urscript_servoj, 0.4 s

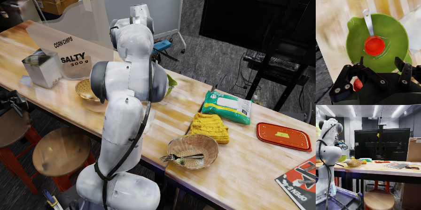R joints 31 25 14 -83 -16 97 -41, 501 401 112, 0 -24 -97, -100 2 0, 82. Camera -107 -268 828, 49 49 -72, 72 -69 2
servoj([0.5473, 0.4391, 0.2527, -1.4504, -0.2794, 1.6934, -0.7088])
rq_move(18)

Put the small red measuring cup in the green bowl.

servoj([0.6307, 0.5965, 0.0982, -1.2168, 0.0088, 1.7768, -0.5344])
